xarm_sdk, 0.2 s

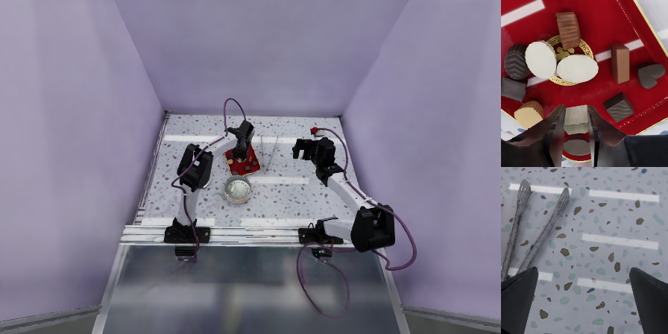R 376 -227 182, 91 18 -38, 16 -98 -8, 88. L 391 73 53, 33 -11 -94, -33 -94 0, 22. Camera -177 48 959, 49 -3 -87, 0 -100 3
right.set_servo_cartesian([376.1, -227.3, 182.2, -168.6, -67.1, -1.2])
right.set_gripper_position(850)
left.set_servo_cartesian([391.3, 73.2, 53.1, -179.7, -20.1, -19.7])
left.set_gripper_position(209)

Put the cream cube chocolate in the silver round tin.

right.set_servo_cartesian([376.1, -227.3, 182.2, -168.6, -67.1, -1.3])
left.set_servo_cartesian([340.5, 70.5, 86.0, -179.7, -15.2, -20.3])
left.set_gripper_position(88)
